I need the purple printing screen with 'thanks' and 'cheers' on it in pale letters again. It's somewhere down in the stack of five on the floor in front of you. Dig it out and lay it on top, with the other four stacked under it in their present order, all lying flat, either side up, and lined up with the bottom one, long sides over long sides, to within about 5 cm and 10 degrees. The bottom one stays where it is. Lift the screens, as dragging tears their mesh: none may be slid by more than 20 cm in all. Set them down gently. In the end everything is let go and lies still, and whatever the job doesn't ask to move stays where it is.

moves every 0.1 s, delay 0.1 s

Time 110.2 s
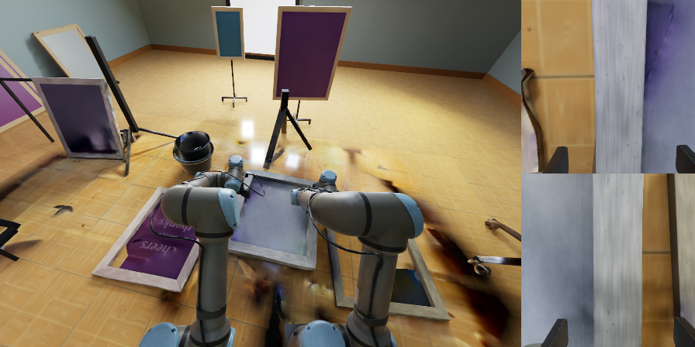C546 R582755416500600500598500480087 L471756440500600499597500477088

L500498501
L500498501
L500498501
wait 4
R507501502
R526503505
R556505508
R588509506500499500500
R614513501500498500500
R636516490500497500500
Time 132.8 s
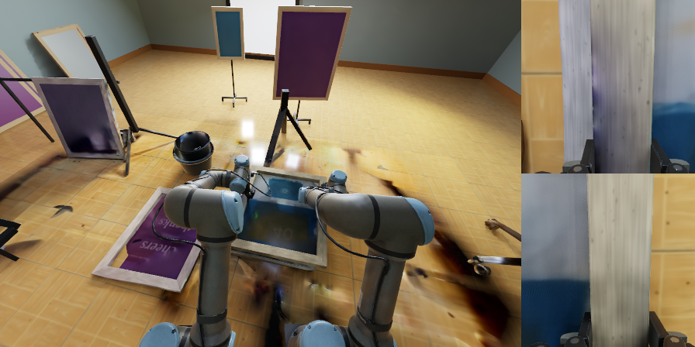C546 R592753413500600500598500478046 L479752438500600500598499479046

R488501505 L488502507
R489502504500501500490 L488503506
R490503504 L489503506
R491503504 L490503506
R491504504 L491503505
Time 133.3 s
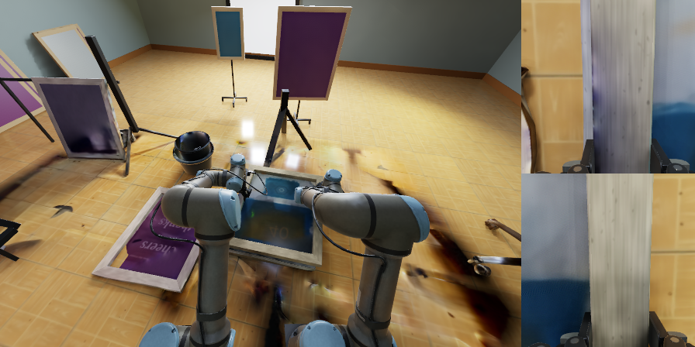C546 R587753415500600500597500478046 L474753440500600500598499479046

R492504503 L491503505
R493503503 L492503505
R494502502 L493502505
R495502502 L494502504
R496503501 L495503503
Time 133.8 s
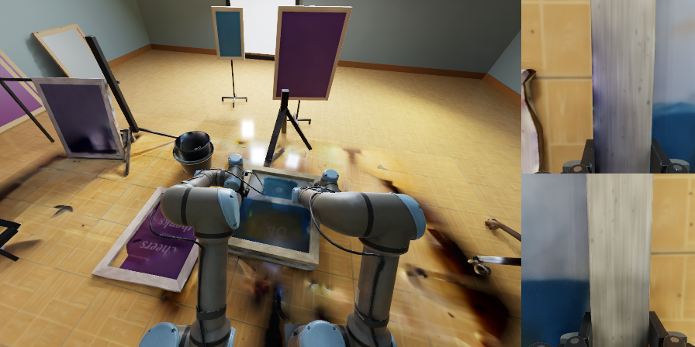C546 R584754416500600500597500477046 L471754441500600499598500479046

R498505501 L497505502
R499506501 L498505502
R499506500 L498505502
R499505500 L498505501
R499505500 L498505501
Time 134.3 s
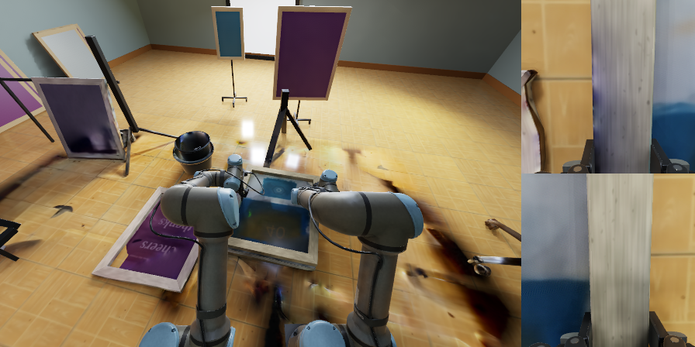C546 R583755417500600500597500478046 L470755442500600500598500479046

R500505499 L499504501
R500505499 L499504501
R499504499 L499504501
R499504499 L498504501
R499504499 L498504501
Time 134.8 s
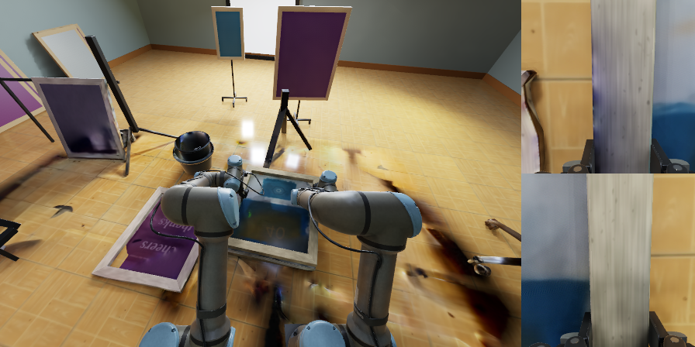C546 R583757417500600500597500478046 L470757442500600500598500479046

R499505499 L498504501
R499505499 L498505501
R499505499 L498505501
R499505499 L498504501
R499505499 L499504501
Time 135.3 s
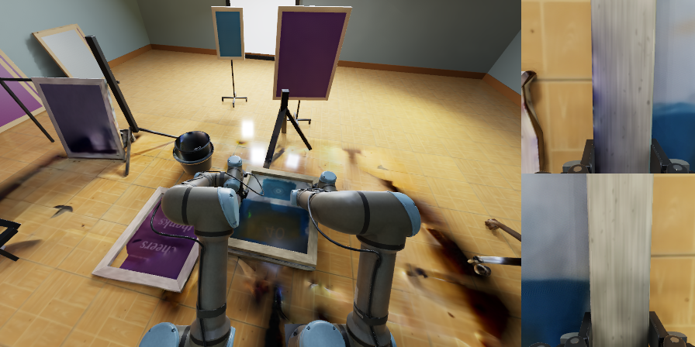C546 R582758417500600501597500477046 L470758442500600500598500479046

R500504499 L499503501
R500503499 L499502501
hold
hold
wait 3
R500500499500500500540 L499500501500501500540
